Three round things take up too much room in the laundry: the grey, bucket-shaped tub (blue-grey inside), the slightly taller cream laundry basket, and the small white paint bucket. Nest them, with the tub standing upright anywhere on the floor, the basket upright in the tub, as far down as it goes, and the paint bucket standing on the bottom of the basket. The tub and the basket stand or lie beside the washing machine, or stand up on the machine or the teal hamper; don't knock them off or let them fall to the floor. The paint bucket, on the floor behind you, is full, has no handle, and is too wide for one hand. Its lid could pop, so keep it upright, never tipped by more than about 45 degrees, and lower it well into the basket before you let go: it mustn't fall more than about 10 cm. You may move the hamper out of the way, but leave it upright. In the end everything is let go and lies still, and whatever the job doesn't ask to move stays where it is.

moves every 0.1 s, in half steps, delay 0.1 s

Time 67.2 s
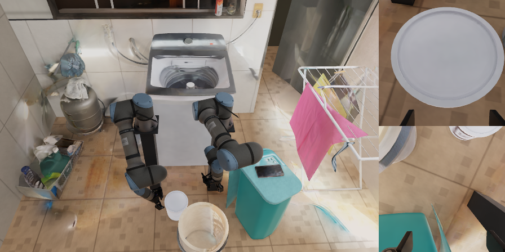C547 R548910493506599515457489590087 L455975489549586511522500402087

R483510532
R491504517
R497502508
R498502504
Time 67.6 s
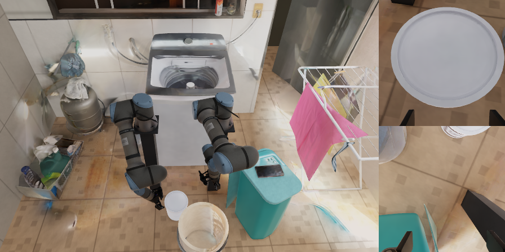C547 R546912496507598516458489590087 L455975489549586511522500402087

hold
hold
hold
hold
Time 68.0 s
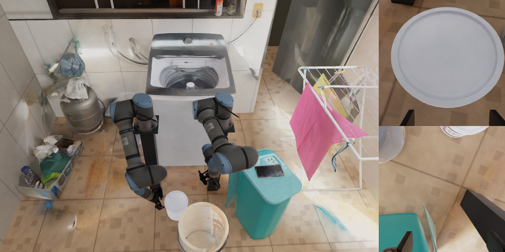C547 R546912497507598516458488590087 L455975489549586511522500402087

R496510494
R481540486496502502500
R456584474492506505500
R425634466487512509500
R395678465483516511500
R367714473479520516500
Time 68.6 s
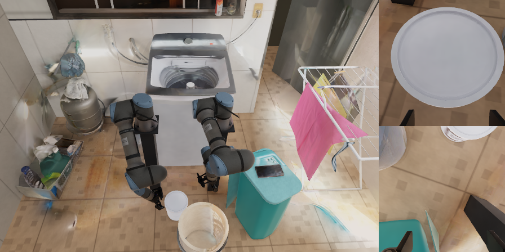C547 R540923494505599512461491592087 L455975489549586511522500402087

R390672483483516513500
R375684498483518515500
R369686517483518517500
R361696536484520521500
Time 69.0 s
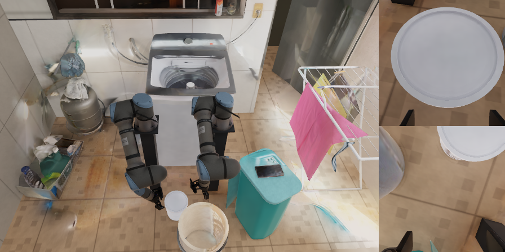C547 R525946492500600504468496595087 L455975489549586511522500402087

R362690552486520521500
R378664558488518519500
R408624552491514515500
R439580537495510510500
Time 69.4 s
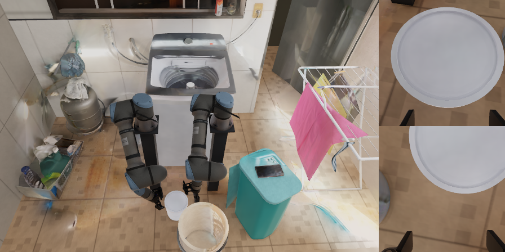C547 R509968497492600499476499597087 L455975489549586511522500402087

R466546523497506506500
R481524512
R490510505
R496504502
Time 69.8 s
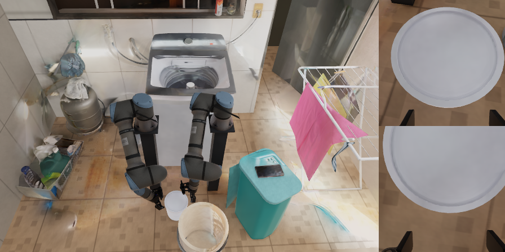C547 R505974500490599498479500598087 L455975489549586511522500402087

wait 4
R492508499 L502508502
R484518499 L504518504
R478526500500498502500 L506526505
R480524502 L504524506
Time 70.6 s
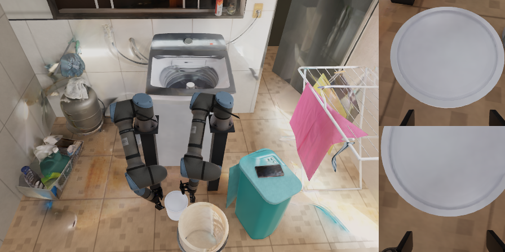C547 R504975500489599497479500598087 L455976489549586511522500402087

R484528501 L504528506
R488530501 L504530504
R492532501 L502532504
R494532501 L502532502
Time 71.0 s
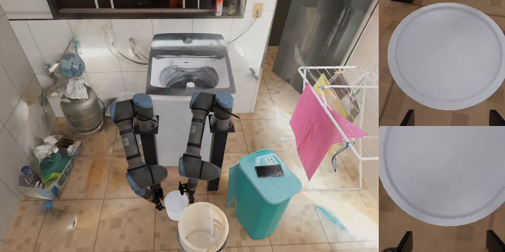C547 R502979500488599497478500598087 L456979489549586511522500402087

R496530500 L502530502
R498528502 L502528502
R498526502 L502526502
R498524502 L502524502
